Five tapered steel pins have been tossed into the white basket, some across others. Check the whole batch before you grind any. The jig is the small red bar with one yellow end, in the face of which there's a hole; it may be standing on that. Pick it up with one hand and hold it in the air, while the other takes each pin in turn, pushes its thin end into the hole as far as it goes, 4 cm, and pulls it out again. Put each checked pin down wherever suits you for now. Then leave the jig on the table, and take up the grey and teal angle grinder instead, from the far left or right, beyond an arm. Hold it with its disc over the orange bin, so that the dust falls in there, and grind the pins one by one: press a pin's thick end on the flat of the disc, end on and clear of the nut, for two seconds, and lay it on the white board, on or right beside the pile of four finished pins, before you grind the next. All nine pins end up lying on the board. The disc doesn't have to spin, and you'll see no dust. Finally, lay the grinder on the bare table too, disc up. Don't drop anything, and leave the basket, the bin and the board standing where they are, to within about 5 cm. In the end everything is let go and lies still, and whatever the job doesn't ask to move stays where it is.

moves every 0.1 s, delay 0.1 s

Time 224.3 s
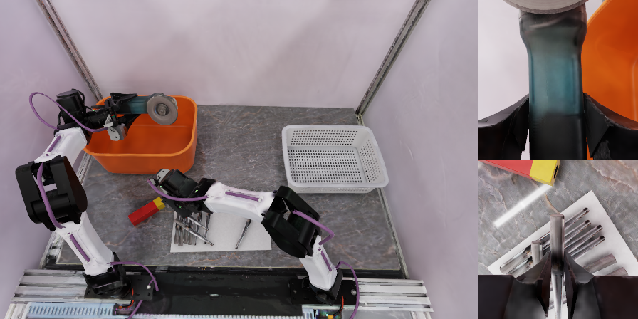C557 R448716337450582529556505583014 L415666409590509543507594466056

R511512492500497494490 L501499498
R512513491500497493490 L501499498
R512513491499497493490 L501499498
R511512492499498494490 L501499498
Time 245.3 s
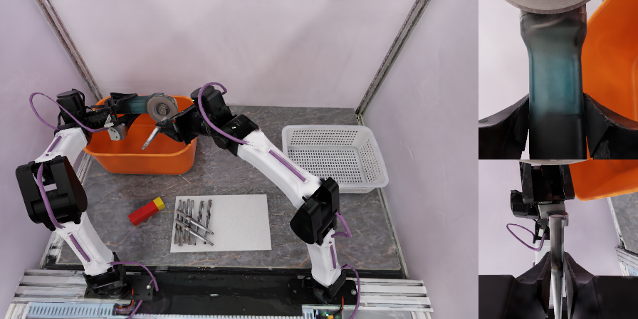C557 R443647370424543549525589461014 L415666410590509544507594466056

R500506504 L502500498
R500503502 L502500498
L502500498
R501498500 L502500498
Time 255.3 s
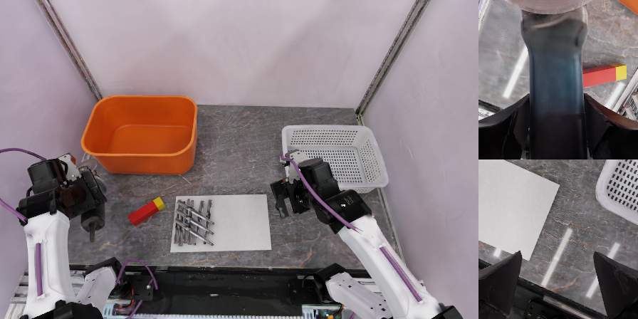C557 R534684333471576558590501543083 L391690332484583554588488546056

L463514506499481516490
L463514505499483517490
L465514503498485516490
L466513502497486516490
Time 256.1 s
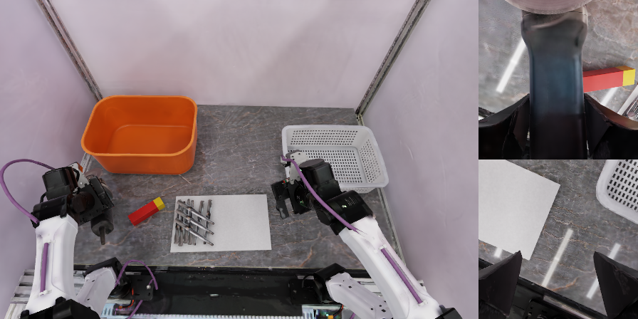C557 R534684333471576558590501544083 L392699331484584551585486550056

L466509499495487516490
L466508499495487516490
L465505499496486516490
L465503500496487517490
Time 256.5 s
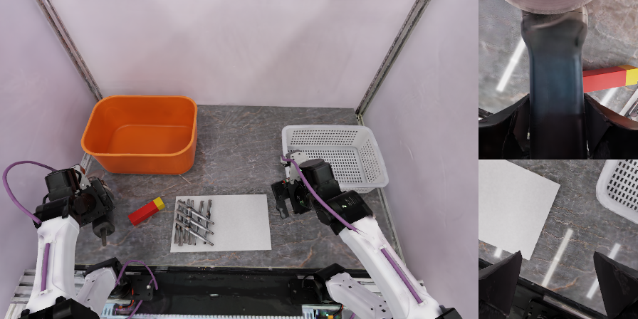C557 R534684333471576558590501544083 L392701331484585550586486550056

L465503500496487517490
L464503501496487517490
L464503501496487517490
L465502500496487516490
L468502499496488515490
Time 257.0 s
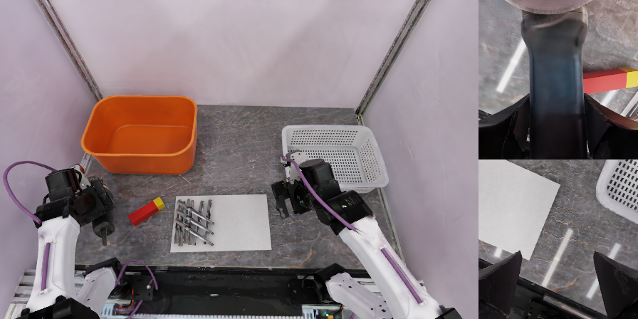C557 R534684333471576558590501544083 L391701331483585551585487551056

L471501497496489514490
L474499496497490514490
L476497496498491513490
L478496497499492512490
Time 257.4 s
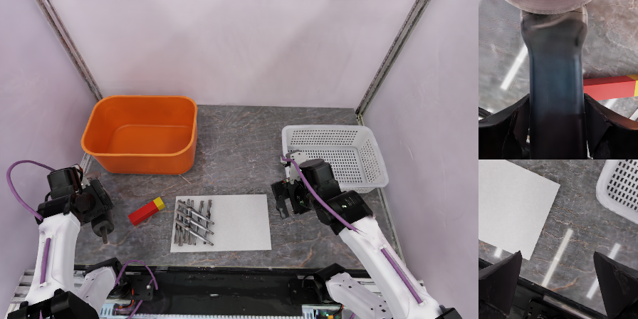C557 R534684333471576558590501544083 L389703331478585547583492554056

L480495499500494510490
L482495499500495509490
L485495500500496508490
L488496501501496506490
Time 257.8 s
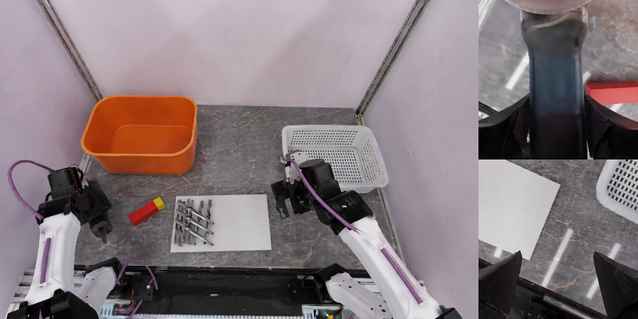C557 R534684333471576558590501544083 L387703330472585545582496557056

L490496502501497505490
L492496503502498504490
L495496504502499503490
L497496505502500502490
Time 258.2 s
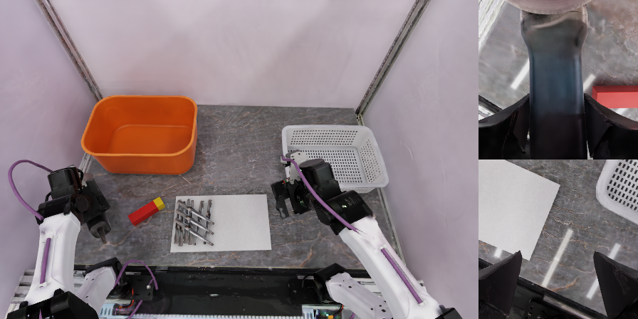C557 R534683333471576558590501544083 L385703330468584543581500559056

L498496505
L498497505
L498497505
L498497505
L498497505
L498497505
L498497505
L498497505
L498505505
L498514505
L498523505
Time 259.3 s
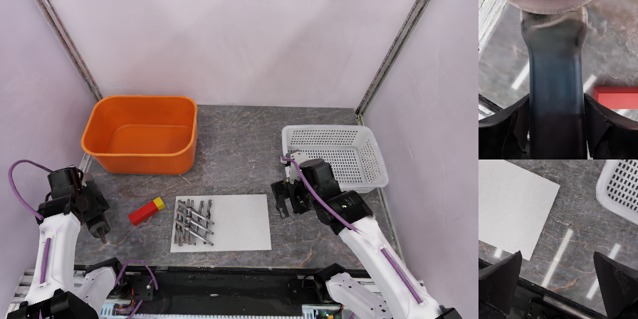C557 R534683333471576558590501544083 L384703330467584543580501559056

L499529504
L500531503
L499529505
L497526508503500501490
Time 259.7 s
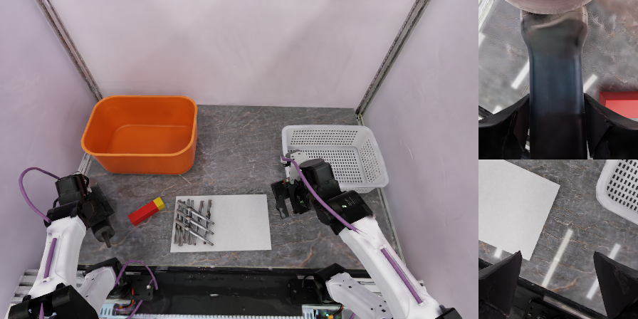C557 R534683333471576558590501544083 L385712329468585542580501559056

L496522509504500501490
L497518509504500501490
L500522503
L504524497
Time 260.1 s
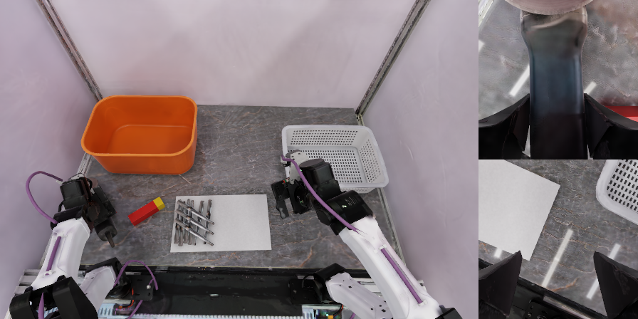C557 R534683333471576558590501544083 L383716332465581547580500560056

L505525493496501497490
L507527490495501496490
L508529487493501496490
L510531486493501495490
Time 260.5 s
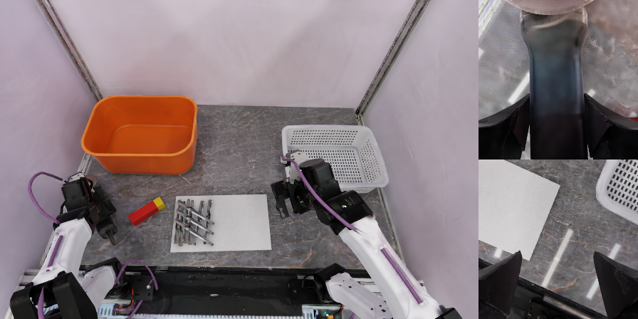C557 R534683333471576558590501544083 L382717335463578550580499560056

L511531484492502494490
L511530482491501494490
L513529480490502493490
L514528480490502493490
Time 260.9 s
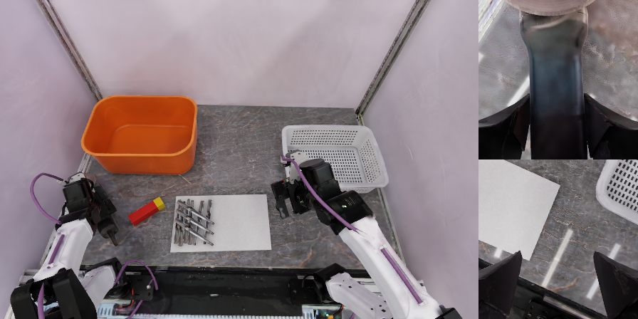C557 R534683333471576558590501544083 L381718336462576552580499560056

L514528479489502493490
L514527479489502493490
L514527479489502493490
L513526479489501493490
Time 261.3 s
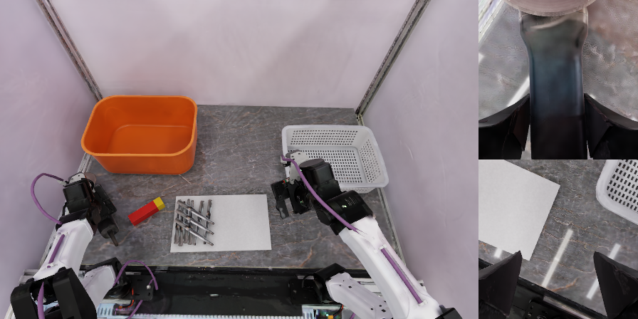C557 R534683333471576558590501544083 L381719336462576552580499560056

L513524480490501493490
L512519482491501494490
L509512486493501495490
L508507488494501496490
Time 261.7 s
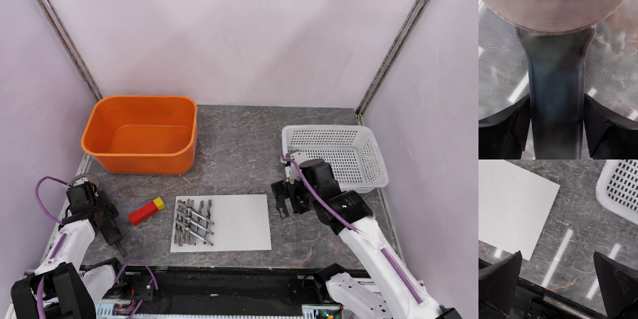C557 R534683333471576558590501544083 L382723334464579549580500560055

L506507488494500497490
L507507488494501497490
L506507488494500497490
L506507488494500497490
L506507488495500497490
L506507488495500497490
L505507490495500497490
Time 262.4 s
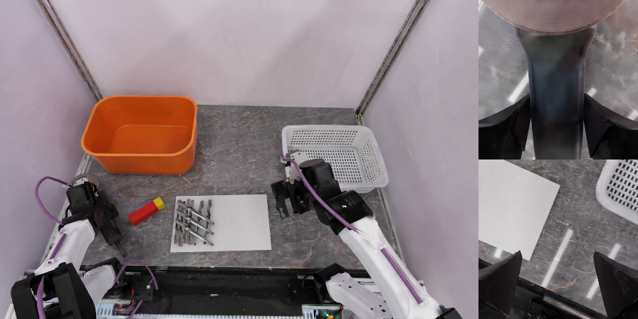C557 R534683333471576558590501544083 L382723334464580549580500560055

L504506491495500498490
L503506493496500498490
L503506493496500498490
L503506493496500498490
L503506493496500498490
L503506493496500498490
L503506493496500498490
